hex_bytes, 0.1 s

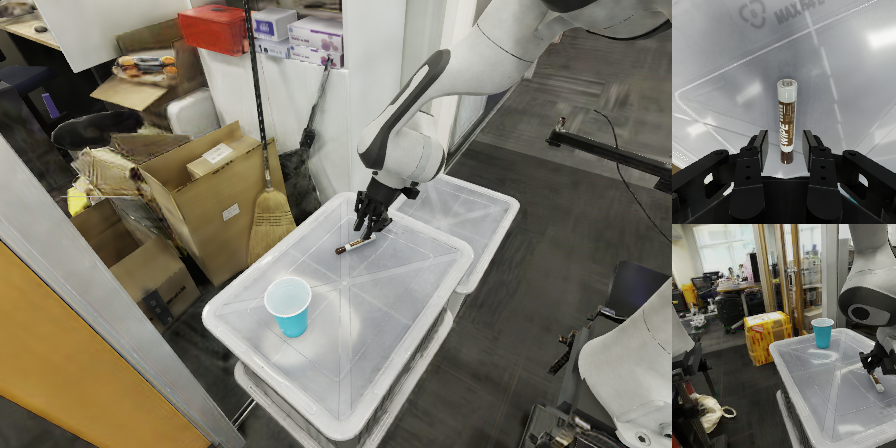R 36 671 664, -40 89 -21, 46 0 -89, 32. Camera 722, -4 70 72, 100 5 0

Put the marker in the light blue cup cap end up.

7B17F98107FE8EC803A01
